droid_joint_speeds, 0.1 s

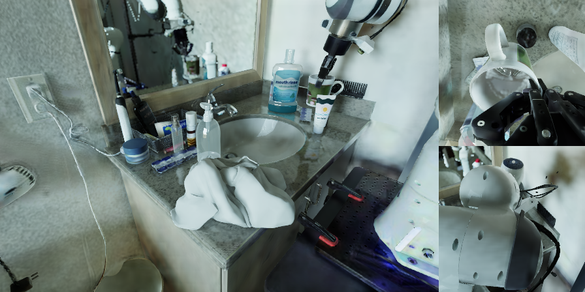R joints -16 -12 -25 -143 3 142 -58, 390 -309 163, 22 -1 -98, -22 97 -6, 7. Camera 85 544 382, 60 -62 -51, -72 -69 0

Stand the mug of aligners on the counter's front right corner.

[-0.11, -0.05, -0.18, -0.01, -0.01, -0.06, -0.26, 1.00]
